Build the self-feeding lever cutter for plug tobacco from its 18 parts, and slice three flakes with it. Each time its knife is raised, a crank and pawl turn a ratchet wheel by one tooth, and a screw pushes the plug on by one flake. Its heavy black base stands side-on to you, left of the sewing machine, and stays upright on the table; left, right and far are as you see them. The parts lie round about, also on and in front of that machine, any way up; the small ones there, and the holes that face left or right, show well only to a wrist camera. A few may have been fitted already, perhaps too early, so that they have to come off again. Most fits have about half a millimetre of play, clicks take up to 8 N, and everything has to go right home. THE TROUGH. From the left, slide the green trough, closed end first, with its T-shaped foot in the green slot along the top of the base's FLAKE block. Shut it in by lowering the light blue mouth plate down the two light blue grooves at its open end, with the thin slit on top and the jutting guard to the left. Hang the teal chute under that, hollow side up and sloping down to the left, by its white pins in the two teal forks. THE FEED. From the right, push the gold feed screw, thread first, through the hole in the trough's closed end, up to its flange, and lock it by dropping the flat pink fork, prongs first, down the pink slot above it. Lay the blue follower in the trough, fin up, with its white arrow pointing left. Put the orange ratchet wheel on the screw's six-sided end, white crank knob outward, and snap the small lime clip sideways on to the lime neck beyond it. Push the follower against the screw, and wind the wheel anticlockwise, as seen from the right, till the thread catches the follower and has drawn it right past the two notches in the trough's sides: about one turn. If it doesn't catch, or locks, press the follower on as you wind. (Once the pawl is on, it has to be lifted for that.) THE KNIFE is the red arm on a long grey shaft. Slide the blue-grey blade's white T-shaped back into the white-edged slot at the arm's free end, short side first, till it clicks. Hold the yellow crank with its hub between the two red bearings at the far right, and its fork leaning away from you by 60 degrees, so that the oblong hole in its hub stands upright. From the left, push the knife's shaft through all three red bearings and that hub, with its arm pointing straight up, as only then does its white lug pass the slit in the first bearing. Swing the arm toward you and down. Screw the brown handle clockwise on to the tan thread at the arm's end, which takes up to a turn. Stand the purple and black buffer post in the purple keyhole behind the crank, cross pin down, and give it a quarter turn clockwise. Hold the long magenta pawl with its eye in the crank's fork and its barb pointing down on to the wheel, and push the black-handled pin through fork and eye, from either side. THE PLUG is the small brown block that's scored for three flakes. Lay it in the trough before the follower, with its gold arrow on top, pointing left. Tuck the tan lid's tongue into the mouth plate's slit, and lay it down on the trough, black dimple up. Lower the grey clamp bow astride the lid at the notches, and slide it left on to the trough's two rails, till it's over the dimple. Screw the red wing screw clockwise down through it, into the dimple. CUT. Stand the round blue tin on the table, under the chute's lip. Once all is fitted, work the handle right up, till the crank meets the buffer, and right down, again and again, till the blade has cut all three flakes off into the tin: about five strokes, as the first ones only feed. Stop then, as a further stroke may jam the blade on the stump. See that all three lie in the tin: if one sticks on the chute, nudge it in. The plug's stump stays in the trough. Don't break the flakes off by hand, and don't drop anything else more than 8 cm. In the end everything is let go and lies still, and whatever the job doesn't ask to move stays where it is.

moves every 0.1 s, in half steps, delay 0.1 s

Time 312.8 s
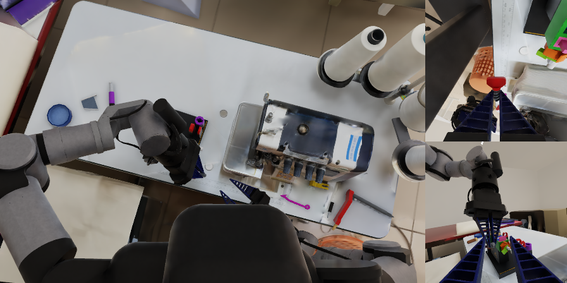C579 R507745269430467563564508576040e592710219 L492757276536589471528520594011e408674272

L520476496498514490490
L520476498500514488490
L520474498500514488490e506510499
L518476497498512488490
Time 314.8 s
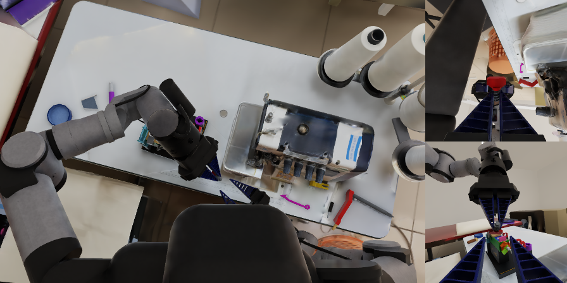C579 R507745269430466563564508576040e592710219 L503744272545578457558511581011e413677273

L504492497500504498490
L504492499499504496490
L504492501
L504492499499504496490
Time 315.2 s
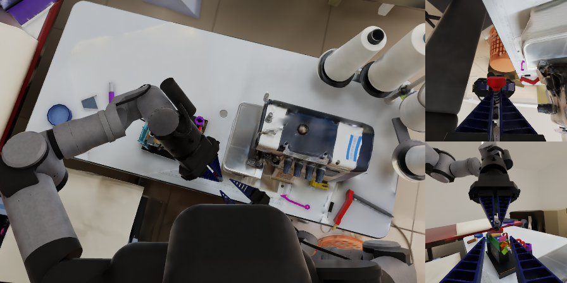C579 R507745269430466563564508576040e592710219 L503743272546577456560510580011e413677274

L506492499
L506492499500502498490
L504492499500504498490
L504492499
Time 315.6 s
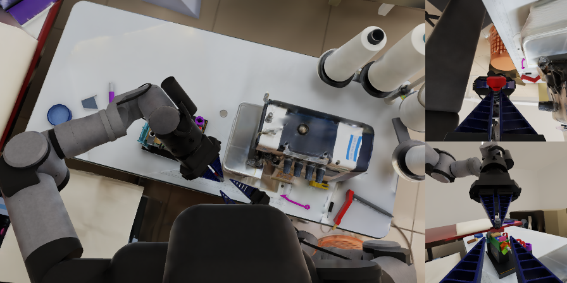C579 R507745269430466563564508576040e592710219 L504743271546576454562509578011e414678274

L504492501500502498490
L502494502
L500496502
hold
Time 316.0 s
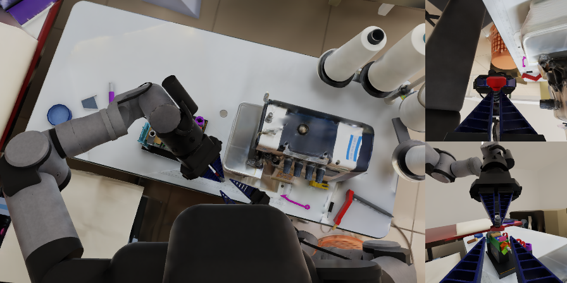C579 R507745269430466563564508576040e592710219 L504742272546576454563509577011e414678274

hold
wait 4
R493498507
R490496512
R488496512498498502500
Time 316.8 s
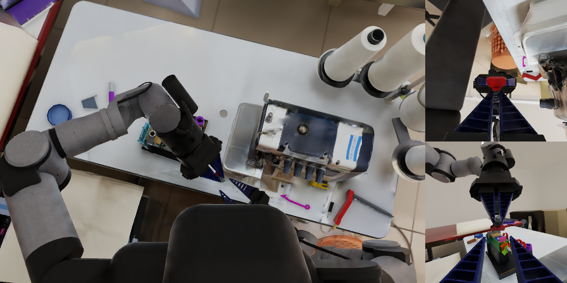C579 R506745270430466563564508576040e592710220 L504742272546576454563509577011e414678274

R490496512
R490496512
R492496510500498500500
R491496508
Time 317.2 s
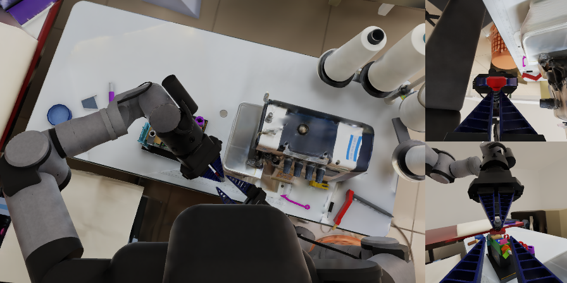C579 R504744272429466562563509577040e591710222 L504742272546576454563509577011e414678274

R493498507
R493498507
R493498507
R493498507
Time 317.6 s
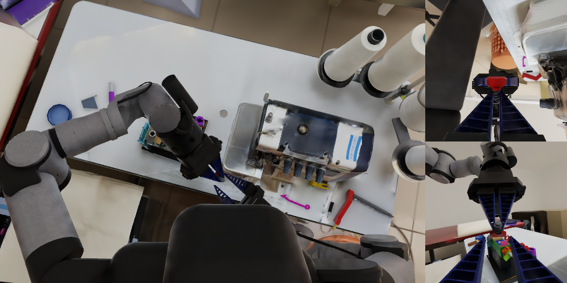C579 R502743273429466561562509578040e591710222 L504742272546576454563509577011e414678274

R495498507498500502500
R495498507
R497500507
R499500506
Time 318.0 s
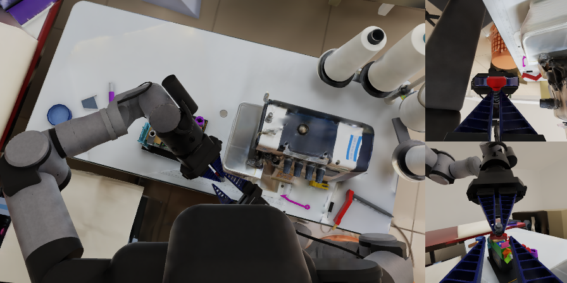C579 R501743274429465561562510578040e590710223 L504742272546576454563509577011e414678274

R497500507
R497498507
R495498507
R495498507
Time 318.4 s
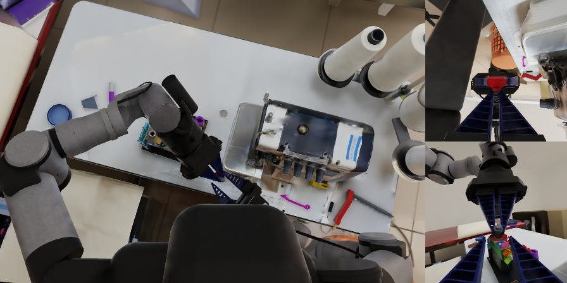C579 R500743275429465561562510578040e590710224 L504742272546576454563509577011e414678274

R495498507
R497498507
R497498507
R497498505
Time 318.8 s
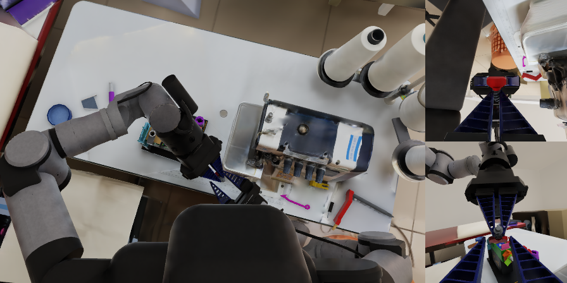C579 R500742275429466561562510578040e590710224 L504742272546576454563509577011e414678274

R499498504500500500460
R501500504500500500460
R500500502500500500473
R500500502500500500473
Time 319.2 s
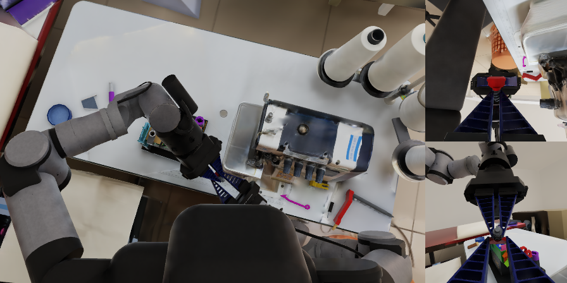C579 R500742276429465561562510578027e590710224 L504742272546576454563509577011e414678274

R500500502500500500473
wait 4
L502500500500500500514
L502500500500500500512
L500500498500500500509
hold
hold
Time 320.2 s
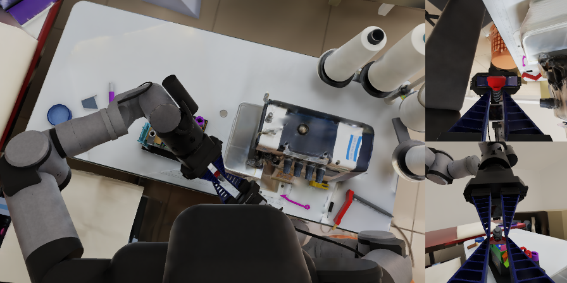C579 R500742276429465561562510578027e590710224 L505742272546576454563508577021e414677274

hold
L493492505
L488484512
L486478515
L486480515
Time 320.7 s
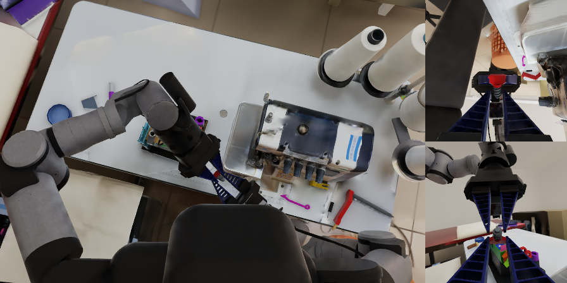C579 R500742276429465561562510578027e590710224 L503739273546576454563509577021e413676274

L486480515
L484478515
L484476515
L486480515
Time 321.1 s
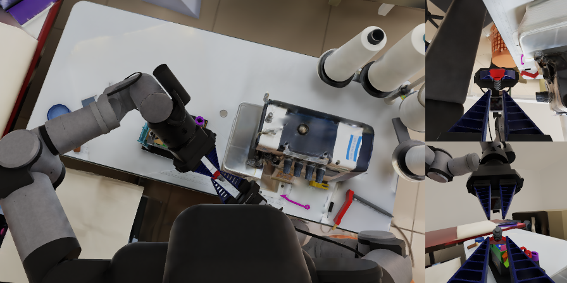C579 R500742276429465561562510578027e590710224 L500735276546576454563509577021e412674274

R500500500487500508490 L494490509
R500500502475498517490 L496496503
R500500498469498522490
R502500498469498522490
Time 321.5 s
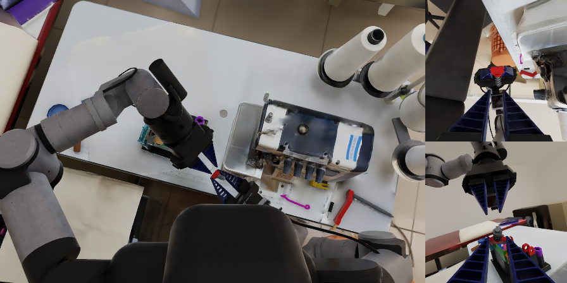C579 R500742277431467565560524576027e590710224 L499734277547576454563509577021e411673274

R502498498469498522490
R502500500471498522490
R500500500471498522490
R500500500471498522490
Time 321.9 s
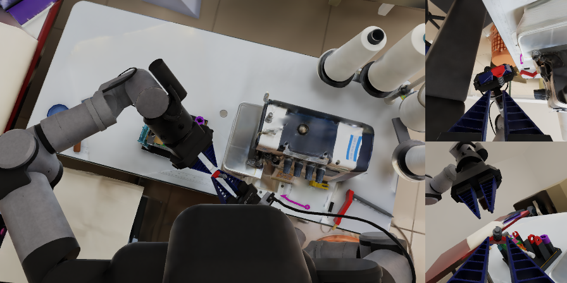C579 R500742277436472572552553567027e591710224 L499733277546576454563509577021e410673273

R502498498471498522490 L498504498497486493500
R502500498471498522490 L495508497492474487500
R500500500469498522490 L490516492487468486500
R500500500469498522490 L493512493487468486500
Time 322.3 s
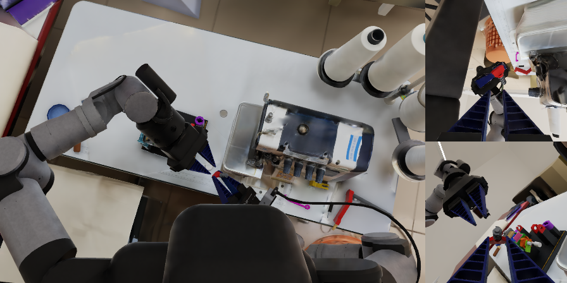C579 R500743277439478577541574553027e593709224 L498735277558570458551508586021e404675268

R500498500472498524490 L491514494487468486500
R500500500472498524490 L493512493487468486500
R500500500471498522490 L492512491487466486500
R500500500473498521490 L493512493488468488500
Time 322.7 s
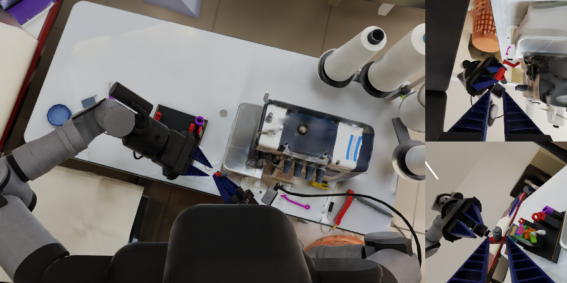C579 R500743277442485580526590536027e594708224 L497737276574560469530512595021e395679259

R500498500484498513490 L495510493493482493500
R500500500486500511490 L495508497495482493500e483518463
R500502500481500516490 L496506499492476489500
R498500498483498515490 L493510495492480491500
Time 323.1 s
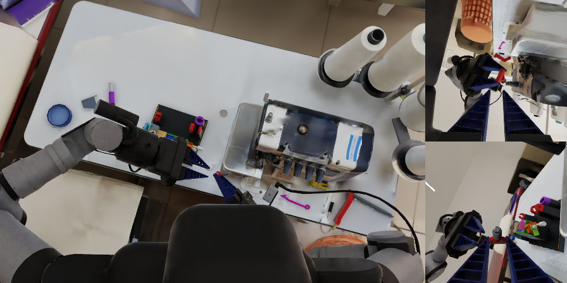C579 R500743277443490581515596523027e595707225 L495738275582553478516516597021e390681250

R500500500484498513490 L495508497494482491500
R500500500484500511490 L496506499492480491500
R500500500484500511490 L493510495491480494500
R500500498488498510490 L495506497495486495500
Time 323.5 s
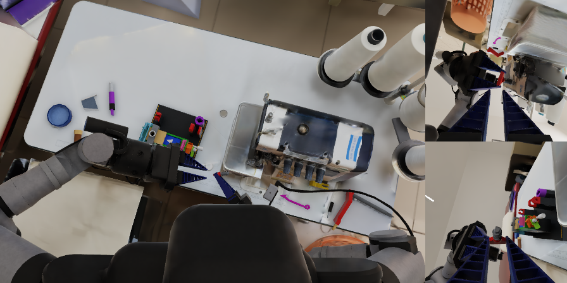C579 R500744277443495582506599511027e596706225 L494739275587547486504520598021e387684243

R500500500489498508490 L497506496495488495500
R500500500489500508490 L498504500495486495500
R500498500490500510490 L496506499495486495500
R500500498490500510490 L495506497497486494500
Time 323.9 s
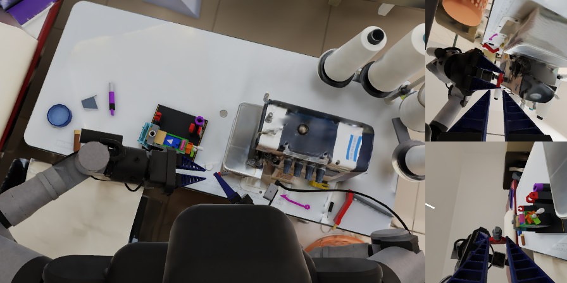C579 R500744277443497582499600503027e597705226 L494740274590544493497523597021e386685238

R500502500489500508490 L496506499495486495500
R500500500493500503490 L498504498495492497500
R500498500493498505490 L498504500497492496500
R500500500491498508490 L498504500497488494500
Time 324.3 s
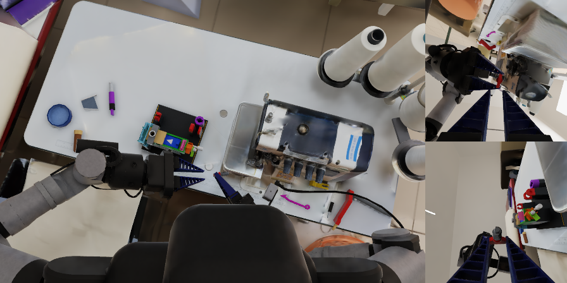C579 R500744277443500582494600496027e598705226 L493741274591541498491525596021e385686233

R500502500489500508490 L497506496495488495500
R500500498489500508490 L497506496495488495500
R500500498489500508490 L496506499495486495500
R500500500493500505490 L498504498495490497500
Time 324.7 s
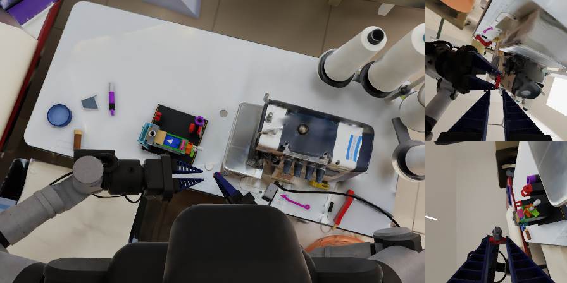C579 R500744277443503582489599489027e598704226 L493742274592538504484529595021e385687229

R500500500484500511490
R500502500475500519490
R500498498472498524490
R500500498472498524490
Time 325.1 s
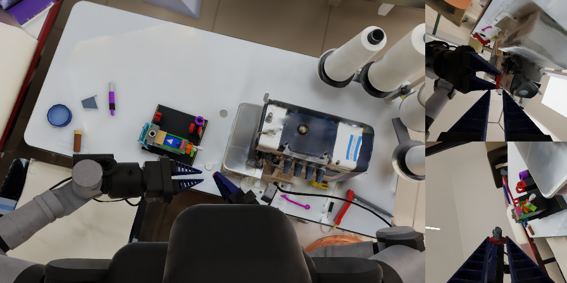C579 R500745277442508581478594475027e599703227 L492742274593537506482530594021e384688227

R500500500484500511490
hold
hold
hold
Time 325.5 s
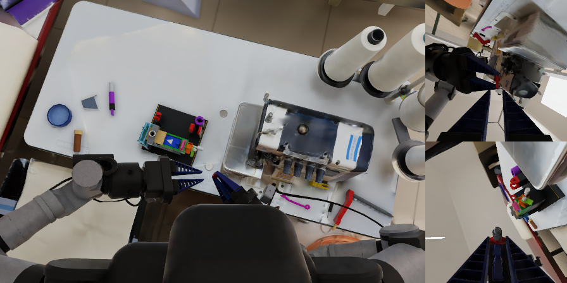C579 R500745277441512580472590466027e601701228 L492742274593537506482530594021e385688227

hold
L514506501
L527510503498500498500
L525510502
L519510503500500498500
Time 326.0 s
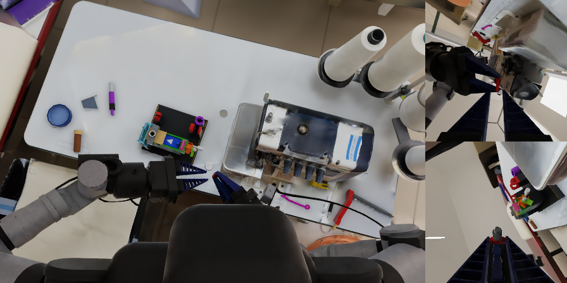C579 R500745277441512580472590466027e601701228 L496743274593536506482531593021e386690228

L517508503
L513508502
L508506501
L508506501
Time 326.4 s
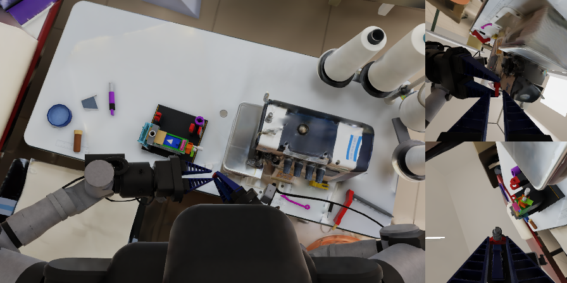C579 R500745277441512580472590466027e601701228 L499744274593535506482532593021e388693229

L508506501
L508506501
L508506501
L509504502
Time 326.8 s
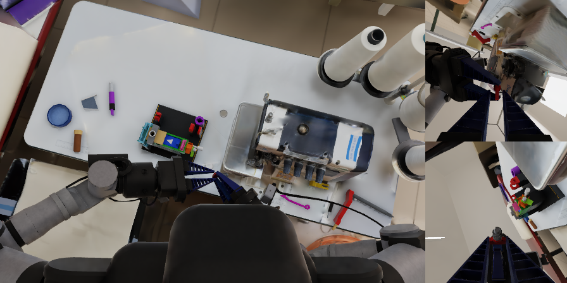C579 R500745277441512580472590466027e601701228 L501745274593535506482532593021e389693230

L504504501500500502478
L500502500500500502478
L500502498500500500490
hold
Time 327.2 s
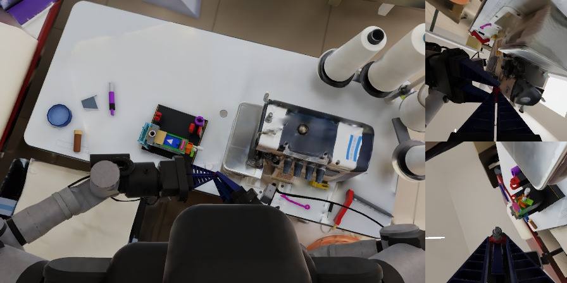C579 R500745277441512580472590466027e601701228 L502745275593535507481532593005e389694231

hold
hold
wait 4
R500498500500500500514
R500498500500500500511
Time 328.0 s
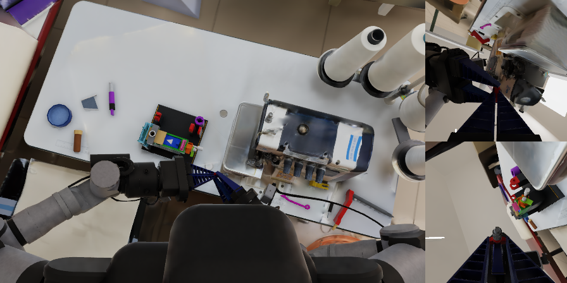C579 R500745277441512580472590466028e601701228 L502745275593535507481532593005e389694231

R500500500500500500509
hold
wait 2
R506498491
R515498481
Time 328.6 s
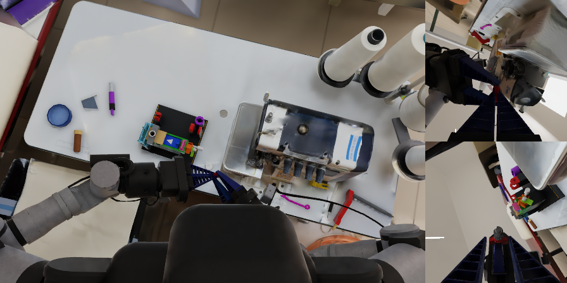C579 R500744277441512580472590466037e601701228 L502745275593535507481532593005e389694231

R520498474
R516500477
R516500477
R518498474
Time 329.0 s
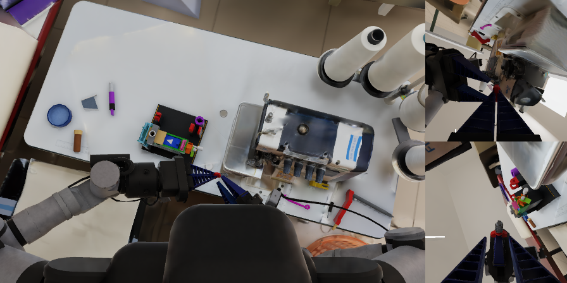C579 R504744272441512580472590466037e603699226 L502745275593535507481532593005e389694231

R520500474
R516500477
R508500486 L492500510495500507496
R503500493 L481502516492498512496
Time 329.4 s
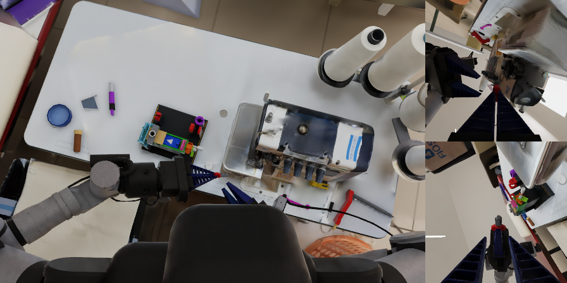C579 R507743268441512580472590466037e605698225 L501746275593537506481534592005e389692232

L475502521494498513496
L479504516492498512496
L479502520492498512496
L486502513495500507495
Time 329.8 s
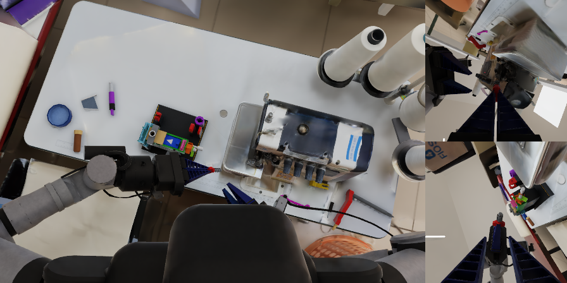C579 R507743268441512580472590466037e605698225 L497746279589544505476537590005e387687236

L486502513496500509495
L480504514492498514495
L475502521495496515495
L477502519492498514495
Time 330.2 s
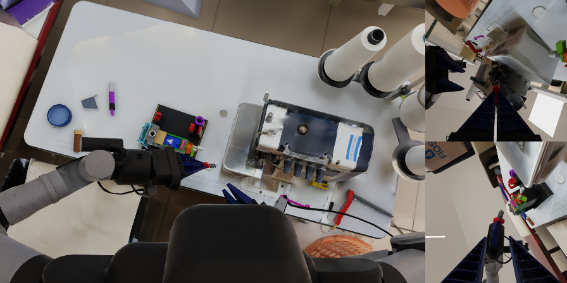C579 R507743268441512580472590466037e605698224 L493747282585553504471540587005e385681242

L481502516494498511495
L479502516494498513495
L477504517493496516495
L477502520493496516495
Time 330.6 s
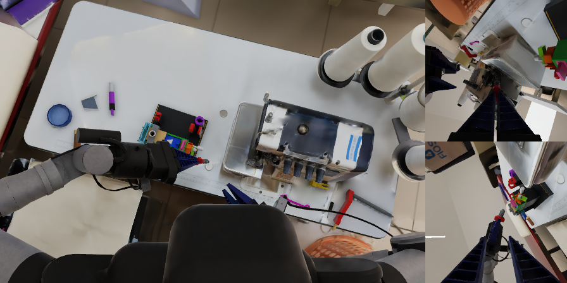C579 R507743268441512580472590466037e605698224 L488747285579561503465542584005e385674246

L477502519493496516495
L482500512496498511495
L482500512496496511495
L478502512491494516495
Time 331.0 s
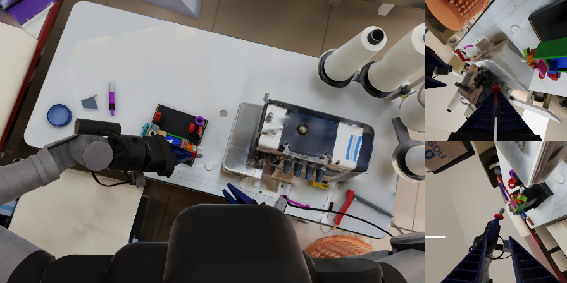C579 R507743268441512580472590466037e605698224 L484748288574568503458543580005e385668251

L477500519491494518495
L479500516493496518495
L477502517495496517495
L475500517495494519495
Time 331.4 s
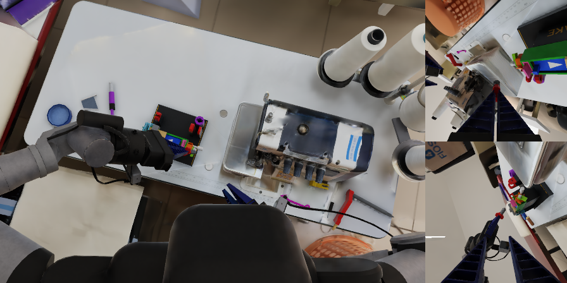C579 R507743268441512580472590466037e605698224 L480748292565576501449542575005e387663254

L473500517493492520495
L480498514495494515495
L478500514495492517495
L474502515493492520495
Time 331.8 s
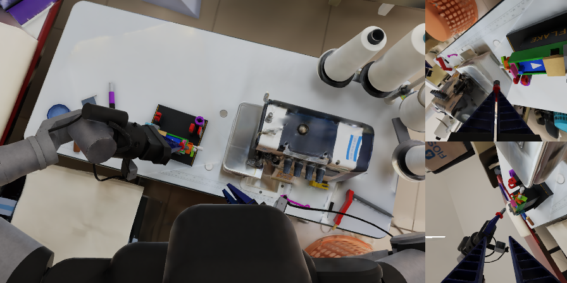C579 R507743268441512580472590466037e605698224 L475748295554584501439538570005e388658258

L476498515493492520496e510492512
L480500514497494515495
L483498515497492515496
L477498517495490519495
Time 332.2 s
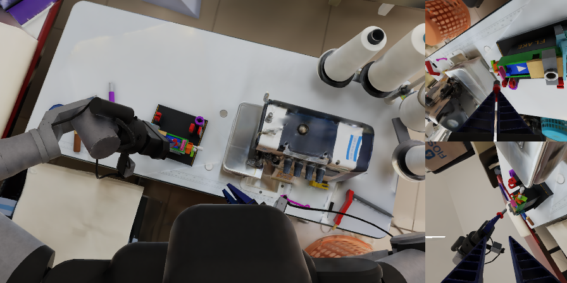C579 R507743268441512580472590466037e605698224 L471749297543590500431533564005e390656260

L475498517496490521496
L482500512497494515495
L484500511499494514496
L478500512497490517495
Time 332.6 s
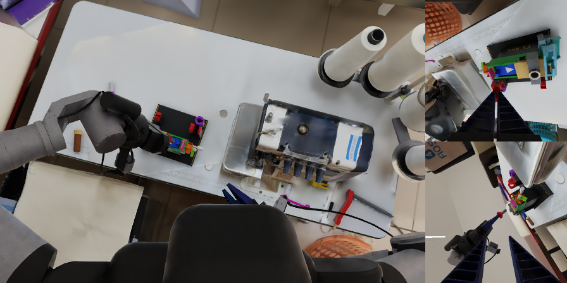C579 R507743268441512580472590466037e605698224 L467748299533594500424527560005e393655263

L478498512497490517495
L480498512497492517495
L482500512499492514495
L484500511498492513495
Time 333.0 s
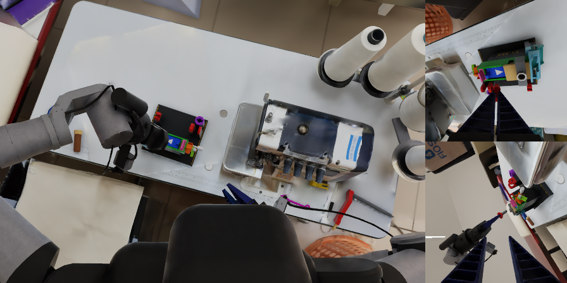C579 R507743268441512580472590466037e605698224 L463748302521598500417518553005e396653266

L483500507498494513495
L485498509498494511495
L485500509498494511495
L487500506500494510495
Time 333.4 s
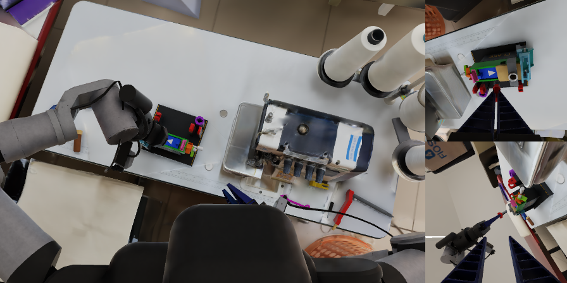C579 R507743268441512580472590466037e605698224 L460748303514599498414513549005e398653268

L491500504499496508495
L493500503499498506495
L493502505499496506495
L491502504499496506495
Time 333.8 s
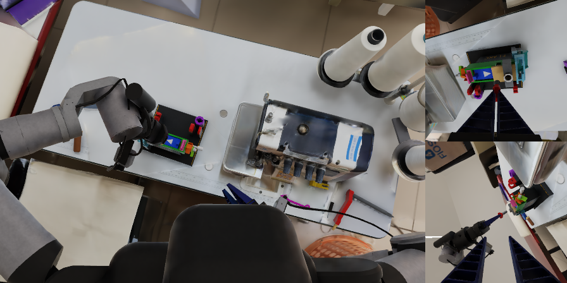C579 R507743268441512580472590466037e605698224 L458748304509600498412509547005e400652270

L491500504499496506495
L491500506499496506495
L493500505501498506495
L491502504501498506495
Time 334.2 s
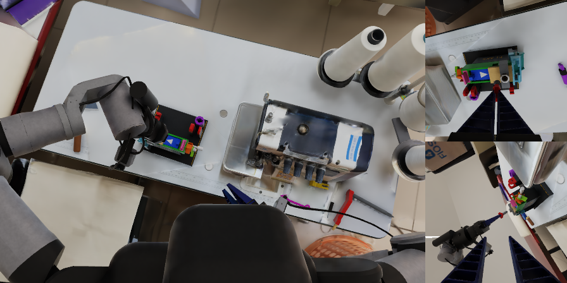C579 R507743268441512580472590466037e605698224 L457749304505600498411506545005e401652271

L493502503499498506495
L493502503499496504495
L493500503499496504495e502508502
L490500502499496506495
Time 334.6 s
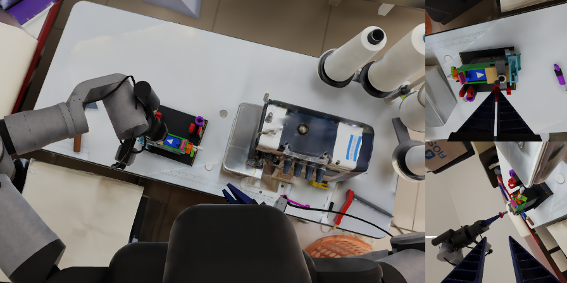C579 R507743268441512580472590466037e605698224 L456749305501600497410503543005e402653272

L494502503501496506495
L493502505
L494500503499498504495
L494500503
